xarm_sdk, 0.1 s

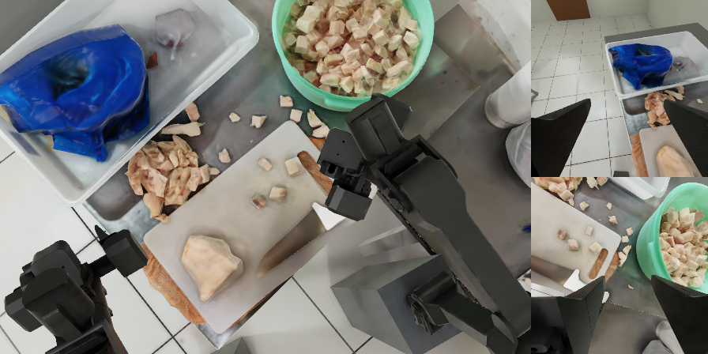R 300 -206 268, 46 2 -89, 59 -76 29, 54. L 356 237 340, 76 2 -65, 3 -100 0, 86. Camera 180 15 1226, 15 -8 -99, -48 -88 0
right.set_servo_cartesian([299.7, -205.6, 267.9, 162.1, -21.0, 44.4])
right.set_gripper_position(538)
left.set_servo_cartesian([356.1, 237.0, 340.1, 179.9, -49.4, 1.9])
left.set_gripper_position(850)

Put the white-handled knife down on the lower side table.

right.set_servo_cartesian([278.8, -197.5, 235.7, 164.7, -8.8, 60.8])
right.set_gripper_position(546)
